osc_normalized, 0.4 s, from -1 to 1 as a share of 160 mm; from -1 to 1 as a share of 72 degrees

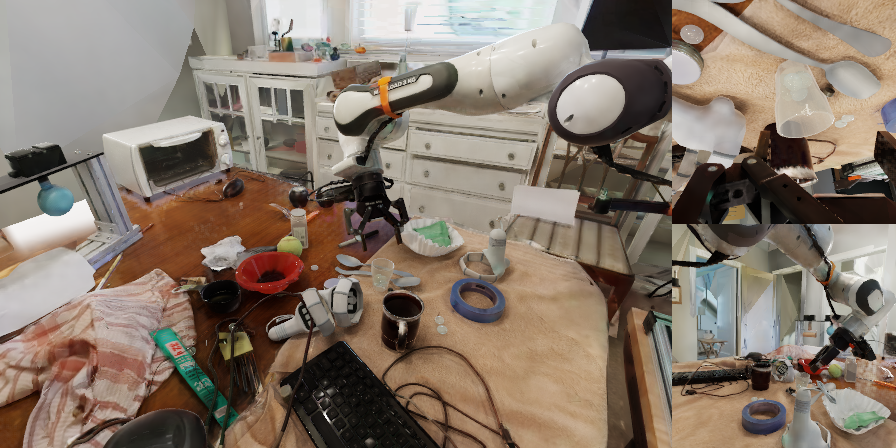R 612 -53 91, -51 46 -73, -74 -67 9, 74. Camera 362 531 528, 46 -72 -51, -85 -53 -1

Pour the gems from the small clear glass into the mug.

[-0.007, 0.005, -0.006, 0.001, 0.002, -0.002, -0.75]
